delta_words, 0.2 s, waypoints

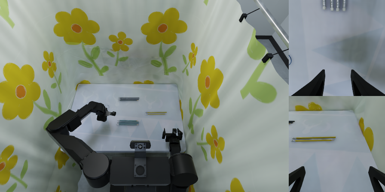R 217 1165 435, 0 35 94, 100 1 0, 99. L -309 1174 529, 0 100 -1, 0 -1 -100, 39. Camera 1269, 1 84 54, 100 -1 0

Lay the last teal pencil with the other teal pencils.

done
